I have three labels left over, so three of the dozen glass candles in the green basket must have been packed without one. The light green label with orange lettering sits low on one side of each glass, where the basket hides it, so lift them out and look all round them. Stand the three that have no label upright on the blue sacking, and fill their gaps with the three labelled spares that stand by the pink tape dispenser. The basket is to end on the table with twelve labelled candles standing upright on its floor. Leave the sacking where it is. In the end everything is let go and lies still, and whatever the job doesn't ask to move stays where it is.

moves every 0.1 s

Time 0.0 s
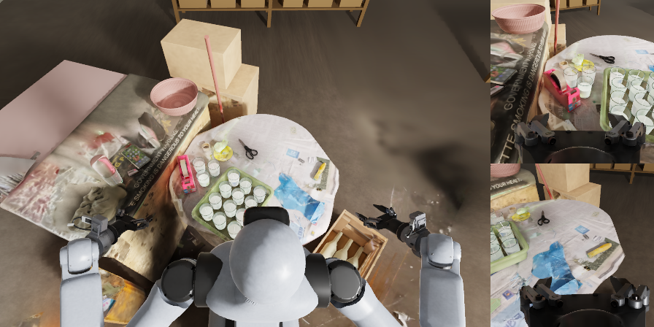C555 R621738362465559573591504541090e619706223 L400736359532558575592499461090e403704219

R495502504500498499500 L503502505500502501500
R490504508499496499500 L507505511499504501500
R477510519498492498500e525477518 L516511524498508502500e469477523
R468514528498488496500e535471529 L522515535497512504500e457471537
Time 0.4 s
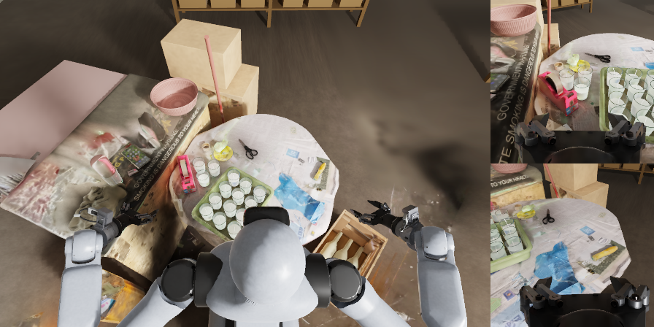C555 R615740368461561569588502548090e625701229 L404739367537560572589501454090e395700226

R455521533496484495500 L531523543495516505500
R450523538496482495500 L533525550496518506500
R449523540496481494500 L535525553496519506500
R452522541496482494500e538475581 L534525554495518506500e464476589
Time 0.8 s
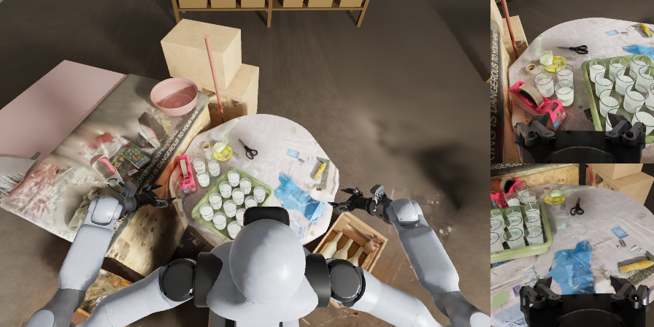C555 R597747382451567556575499566090e640694250 L416747384547566559576504435090e377693250

R451522542496481494500e529473588 L533525554495518506500e474476594
R452524541495481494500 L533526553495518506500
R453524541496482494500 L531526554496518506500
R454524542496483494500 L530526554496518506500
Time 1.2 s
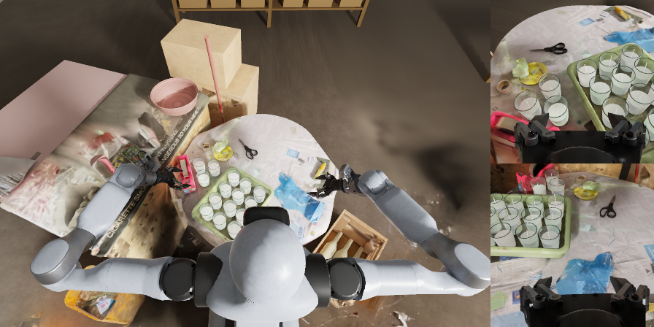C555 R575756400444574538553497585090e649685289 L431756406555573540555505416090e370684290

R454524542496483494500 L529527554495517507500
R454523543496482494500 L529527556495517507500
R455524543496482494500 L529526557496517506500
R456524544496483493500 L527526557496517507500
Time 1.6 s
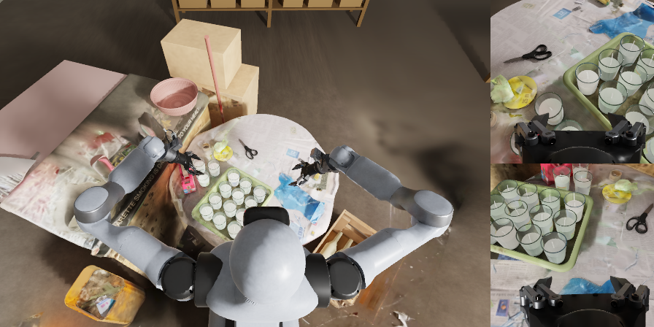C555 R551766419443581515525499597090e635680330 L446767431557581517526502403090e385681333

R462522540497486494500 L523523550497514507500
R467518536498487495500 L520520546497512505500
R481514525498492496500 L509515532498507504500
R489509518499496498500 L504510523499503503500
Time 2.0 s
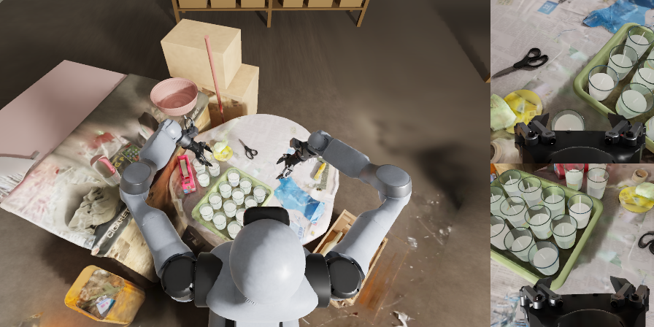C555 R537772430446584504508501600090e619680352 L454774446554584505509500400090e406685356

R499505508 L497504510
R501503503 L498502504
R502501500 L498500501
hold
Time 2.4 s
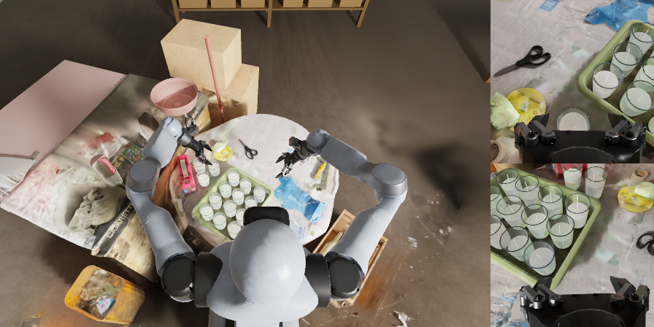C555 R537772432446584503508501600090e616681353 L454775448553585504509499400090e409686358

hold
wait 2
R493502500 L498502500500498501500
R487503501500499500500 L495503501500495501500
R468504503500497501500 L487504503499489503500
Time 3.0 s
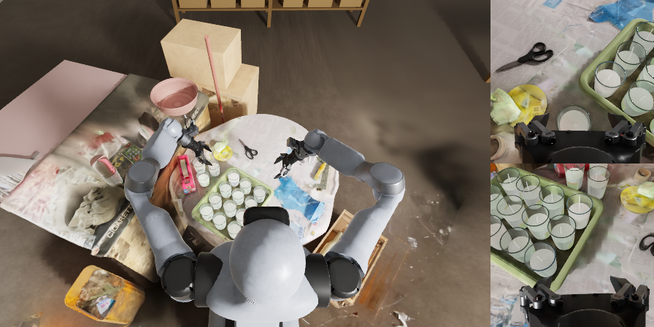C555 R533774432447585502506501600090e614681355 L452776448551586507515499401090e408686357

R455505506 L480506506498484505500
R441507506500497501500 L478507506497480505500
R435508506500496501500 L476508506497478506500
R431508508500495502495 L474509506497477507494
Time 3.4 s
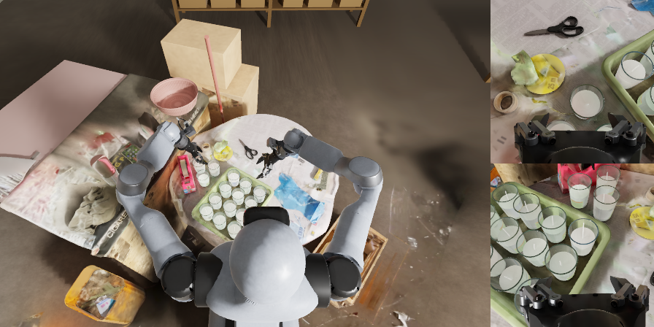C555 R513776433446584500502502600090e602684363 L444779451541590516541498409090e403685354

R432509508500496502495 L476508507497477506494
R441508508500497501495 L479507506498480505495
R449506507500498501500 L481506506498482505500
R466503507 L487505503498488503500e502493501
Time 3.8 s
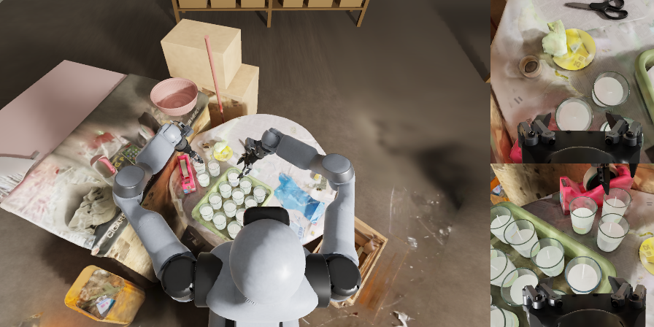C555 R486780435444583496496501600085e582690371 L434783454527594523569499427084e401685352

R479503504500499501500 L493502502499493501500e503490502
R492501503 L493501502500497502500
R498500502 L497499501
hold
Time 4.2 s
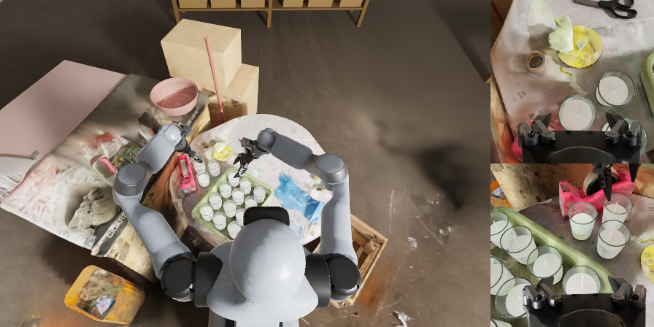C555 R482780436444583496495502600085e577691372 L433783455524594524572499430084e402683353

hold
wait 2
R497504501 L501504502
R495509501 L502509503
R494516500 L503517504
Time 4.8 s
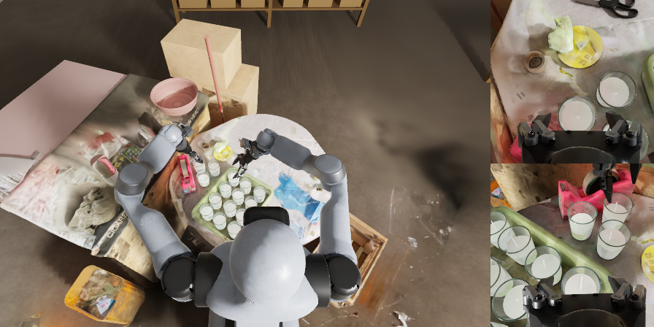C555 R481783436444583496495502600085e576693372 L433786455524594524572499430084e403684354

R495521501 L503521504
R498523501 L502522503e511504508
R500523501 L500521502e511502508
R501518501 L495518500
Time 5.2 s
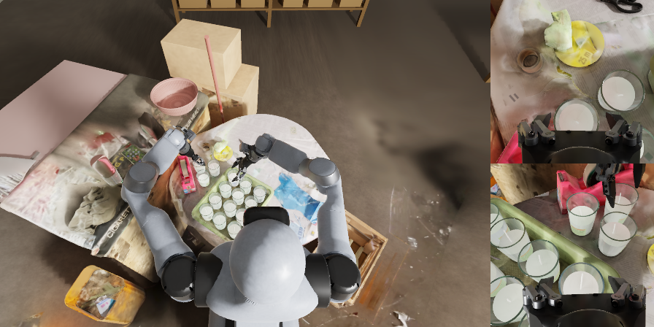C555 R480791436444583496495502600085e573698372 L435794456525594524572499430084e407686357

R501515500 L496515500
R500508501500500500472 L499508500500500500472
R500503501500500500472 L499503500500500500472
R500500500500500500481e498495501 L499500501500499500481e504494503
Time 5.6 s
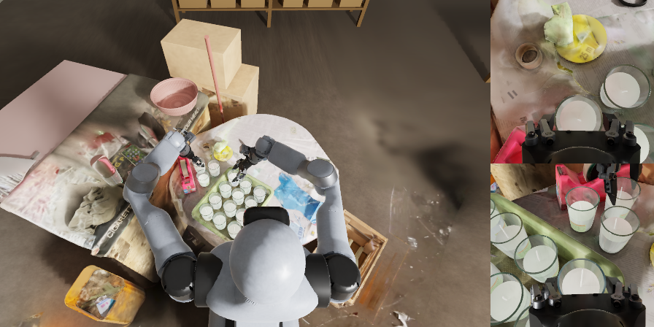C555 R480794436443582496495502600070e572700372 L434797456525594524572499431069e408688357

R500500500500500499487e499495501 L500500501500500500487e504494503
R500501500501500499487 L499500500500501501487
R500500500501500500487 L499500500500500500487
hold
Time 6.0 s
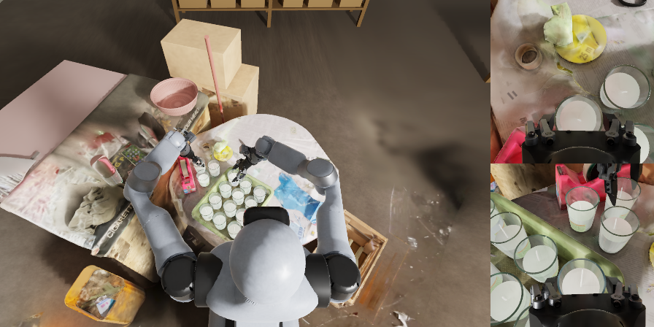C555 R480794437444583496495501600070e572699372 L434797456524594524571499430069e409687358

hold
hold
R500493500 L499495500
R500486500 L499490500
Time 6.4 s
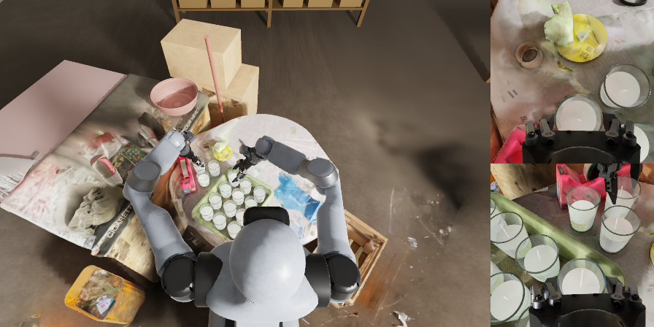C555 R480793436444583496495501600070e573697372 L434796456524594524572499430069e408685358

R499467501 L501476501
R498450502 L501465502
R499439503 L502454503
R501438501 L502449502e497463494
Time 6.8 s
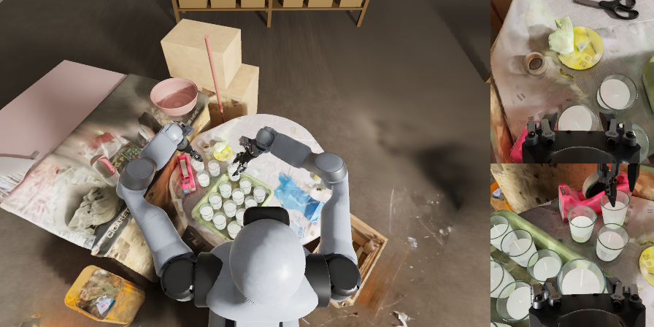C555 R481776436445583496495502600070e578688371 L434782456525594524572499431062e406678356

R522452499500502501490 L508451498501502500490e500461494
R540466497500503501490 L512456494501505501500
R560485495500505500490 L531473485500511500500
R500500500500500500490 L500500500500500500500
